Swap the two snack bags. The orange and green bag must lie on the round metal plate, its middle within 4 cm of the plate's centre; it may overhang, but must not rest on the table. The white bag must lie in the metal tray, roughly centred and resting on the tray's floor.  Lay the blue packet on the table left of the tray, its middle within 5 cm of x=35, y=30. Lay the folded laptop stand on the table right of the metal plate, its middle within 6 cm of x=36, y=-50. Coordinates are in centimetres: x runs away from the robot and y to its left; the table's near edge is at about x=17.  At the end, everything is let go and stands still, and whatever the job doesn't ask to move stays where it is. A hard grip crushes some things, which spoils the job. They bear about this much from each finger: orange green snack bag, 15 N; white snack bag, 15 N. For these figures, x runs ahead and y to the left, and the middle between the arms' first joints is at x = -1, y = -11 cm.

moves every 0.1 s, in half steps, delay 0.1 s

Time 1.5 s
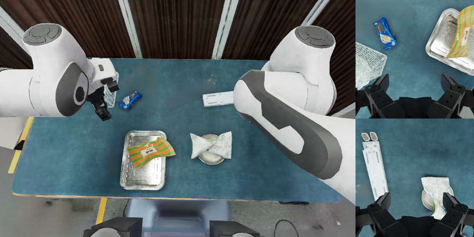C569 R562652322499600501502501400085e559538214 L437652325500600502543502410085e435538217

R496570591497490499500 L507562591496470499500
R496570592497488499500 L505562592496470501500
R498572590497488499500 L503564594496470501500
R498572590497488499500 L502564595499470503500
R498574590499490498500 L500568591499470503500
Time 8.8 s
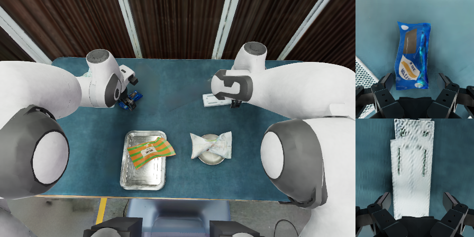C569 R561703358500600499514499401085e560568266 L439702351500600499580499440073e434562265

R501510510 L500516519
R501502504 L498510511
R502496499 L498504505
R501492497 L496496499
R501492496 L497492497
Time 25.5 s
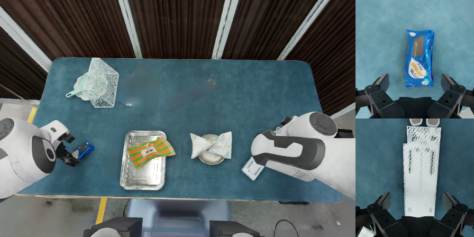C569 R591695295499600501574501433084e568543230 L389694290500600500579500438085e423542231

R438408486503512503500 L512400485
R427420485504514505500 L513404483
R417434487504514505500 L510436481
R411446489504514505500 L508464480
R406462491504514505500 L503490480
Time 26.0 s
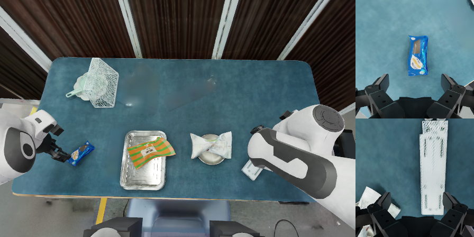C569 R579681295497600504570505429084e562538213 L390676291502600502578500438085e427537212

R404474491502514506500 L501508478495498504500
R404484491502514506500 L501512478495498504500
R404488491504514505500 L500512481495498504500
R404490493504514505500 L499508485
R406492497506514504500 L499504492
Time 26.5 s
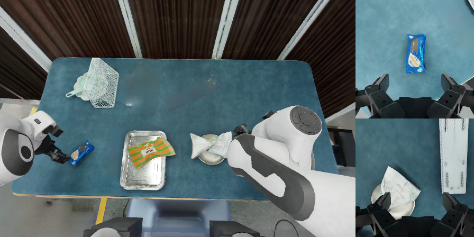C569 R561678295493600507565510425084e558537207 L391676289501600500579499438085e428537209

R406492497508514504500
R406490499508514504500
R406490499508514504500
R406490499508514504500
R407492501508516504500
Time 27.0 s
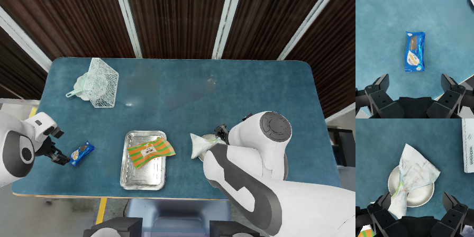C569 R544678295491599511560514421084e556537206 L391676288500600499579499439085e428537209

R405494502506516504500
R405496502506514504500
R403498502506514504500
R402500505506514504500
R399504508504514505500
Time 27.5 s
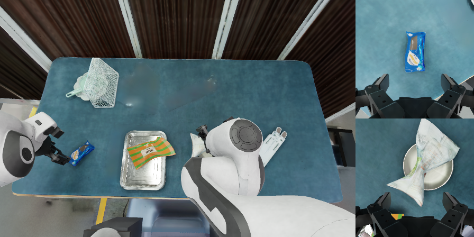C569 R527676295490598516554519418084e553537205 L391676288500600500579500439085e428537209

R398508510504514505500
R395510514504512505500
R393512516504512505500
R394516518502512506500
R397518521502512506500
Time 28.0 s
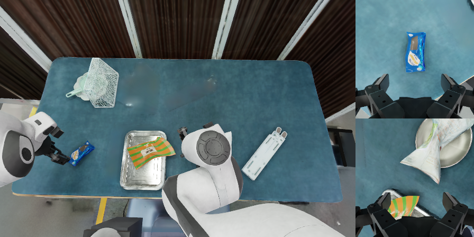C569 R507675293489597523547526415084e549537206 L391676289500600500579500439085e428537209

R398522523502512506500
R399526525502514506500
R396528524501514508500
R424524525498510507500
R428524525498510507500
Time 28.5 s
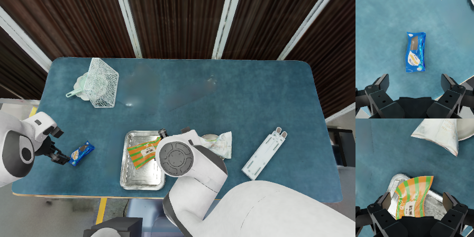C569 R490677294490595528541530414084e547539216 L391676289500600500579500439085e428537209

R437522524499508504500
R438522522501510502500
R454520520500508500500
R460518520500506500500
R467516522
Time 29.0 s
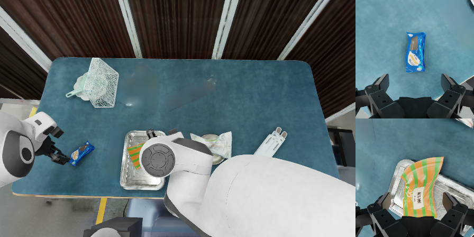C569 R479679294487595529536532412084e547541225 L391676289500600500579500439085e428537209

R472516523501506497500
R474516524501506497500
R476516523501506497500
R476516523
R479516524503504497500
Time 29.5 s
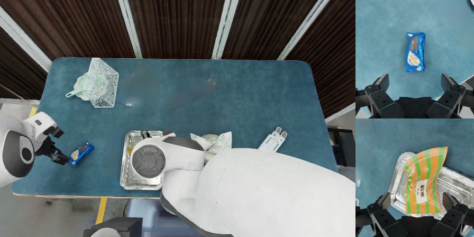C569 R474679294487595530534532412084e545542228 L391676289500600500579500439085e428537209

R479516524504504499500
R485516524
R491516522
R495514523
R498512524
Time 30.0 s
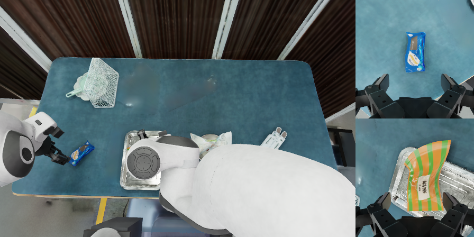C569 R471680294487594531534533412084e544543230 L391676289500600500579500439085e428537209

R498512524
R498510524
R498512520
R496510514
R498506505
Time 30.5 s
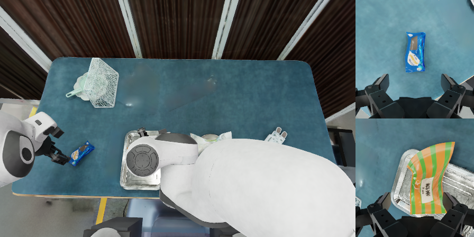C569 R471681297488594532533534412084e544544232 L391676289500600500579500439085e428537209

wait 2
R501494497
R502494499
R504494499
R504494499
R504494499
R504494499
R504494499
R504494499
R504494501
R504494499
R504494499
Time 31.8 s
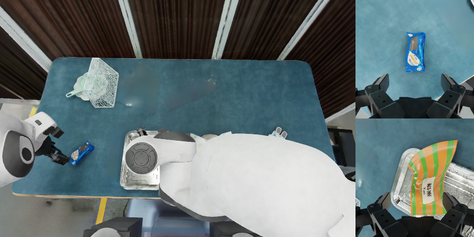C569 R471682297488594531533533412084e544545234 L391676289500600500579500439085e428537209

R504496499
R505500496
R504502494
R504502494
R503502497
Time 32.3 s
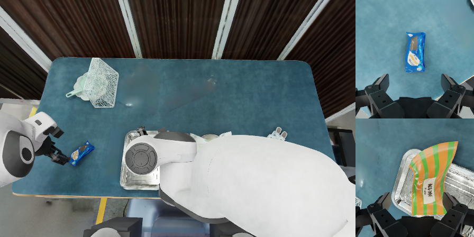C569 R471682297488594532533534412084e544545233 L391676289500600500579500439085e428537209

hold
R503524497
R506546494
R506568494
R498580494
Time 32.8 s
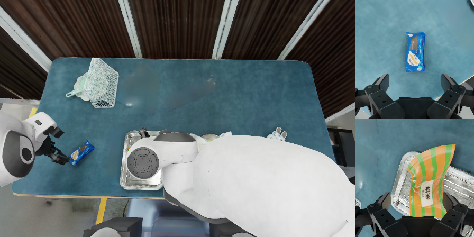C569 R473683297489593534533536413084e543545234 L391676289500600500579500439085e428537209

R488580496492500503500
R480576503491500503500
R475568509491498505500
R474562511493498505500
R476552511493498505500
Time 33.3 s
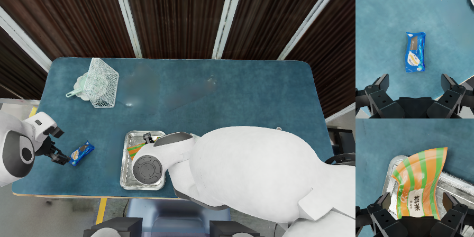C569 R475692295491594534532535412084e541548239 L391676289500600500579500439085e428537209

R475548509493498505500
R475546509493498505500
R477546508495498504500
R479542507495498504500
R479542507495498504500
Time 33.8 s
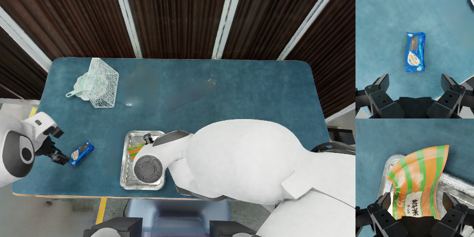C569 R475696295490594534532535412084e539550243 L391676289500600500579500439085e428537209

R479542507495498504500
R479538507495498504500
R481536507492498503500
R481532507492498503500
R481530507492498503500
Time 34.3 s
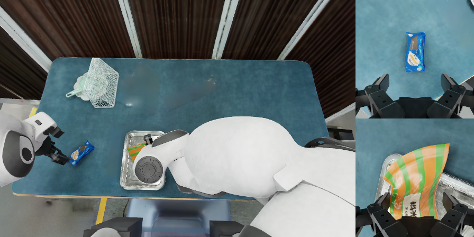C569 R474698295490594534532535412084e539552245 L391676289500600500579500439085e428537209

R483530506494498502500
R483530506494498502500
R484528503494498502500
R487526500494496502500
R493518498
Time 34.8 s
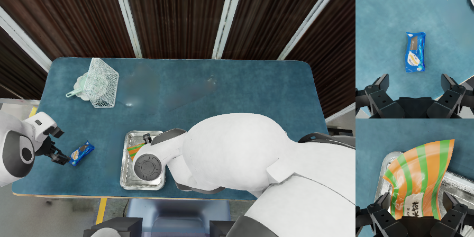C569 R473700296489594533531535412084e538553247 L391676289500600500579500439085e428537209

R497508499
hold
R502492499
R504492499
R504492499
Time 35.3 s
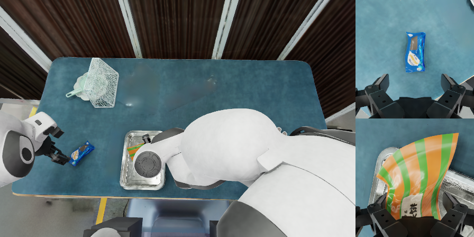C569 R472702296488594531532533411084e537556249 L391676289500600500579500439085e428537209

R504492499
R504492499502500499486
R506492498502500499486
R506492498502502499487
R506494498
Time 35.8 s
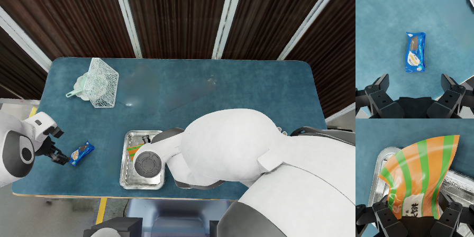C569 R471702296488594531533533412071e537556249 L391676289500600500579500439085e428537209

R508498497
R508498497
R508498497
R508498497
R506498498
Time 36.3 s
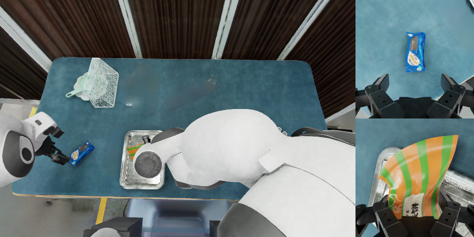C569 R472702296488594531533533412071e537555249 L391676289500600500579500439085e428537209

R504498499
hold
hold
hold
hold
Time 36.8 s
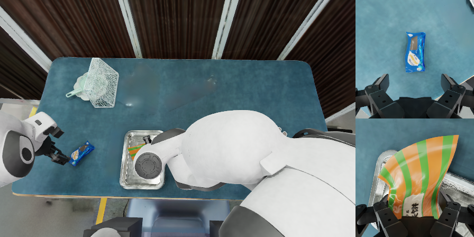C569 R473702296489594532532533411071e537555248 L391676289500600500579500439085e428537209

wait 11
R501470502 L528496507500504500500
R501442502 L555492512497510499500
R503444501 L553492513497508499500
R516436497499494498500 L565490515497510497500
R530440494499490498500 L564490514499508496500
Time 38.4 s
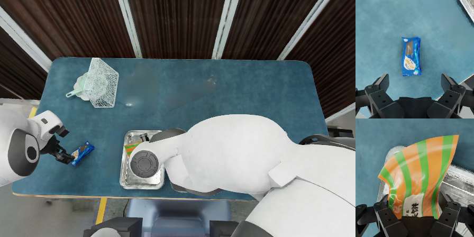C569 R470696297488594532531535411071e538552245 L396675290500600499576499435085e429537208

R537444491497490497500 L562490512499506496500
R533460493497492499500 L548494511
R532468493496490499500 L543494508499502498500
R529474492496488501500 L538496506
R527478493494488502500 L538496506499500496500
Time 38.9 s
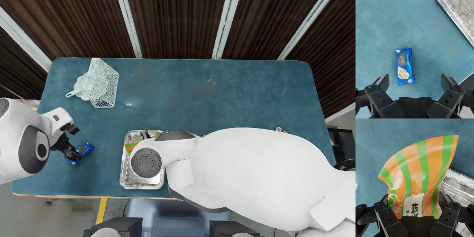C569 R473687297488594533535535413071e542546237 L404674292501600498572498431085e430537207

R525480493496488501500 L538496506
R523480494496490501500 L535496504499500496500
R521482495497490503500 L532496506
R521480495497490503500 L532496506499500498500
R522482496499490503500 L532496506
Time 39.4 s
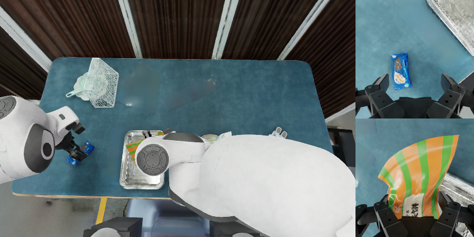C569 R476683296486594531539534414071e545544233 L408674292502600498570497429085e431537206

R520486497498492501500 L527496503
R516490498498494501500 L520496503
R510494499 L515498501
R508496499 L513498500
R508498499 L513498500
